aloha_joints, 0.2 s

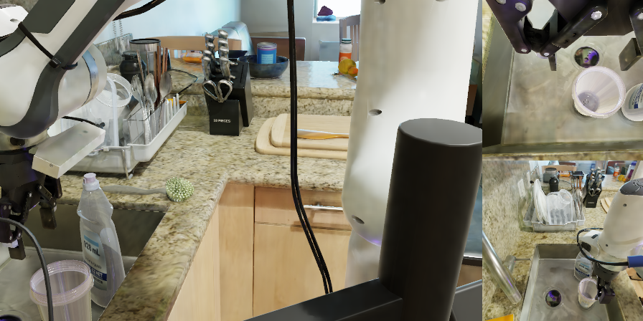R joints 37 4 13 -133 -3 138 -2, 338 400 253, 3 1 -100, 80 -60 2, 81. Camera -348 383 644, 83 -41 -39, -44 -90 0
[0.647, 0.066, 0.229, -2.313, -0.059, 2.407, -0.030, 0.91]

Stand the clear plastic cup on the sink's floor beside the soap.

[0.645, 0.064, 0.232, -2.300, -0.028, 2.368, -0.069, 1.00]
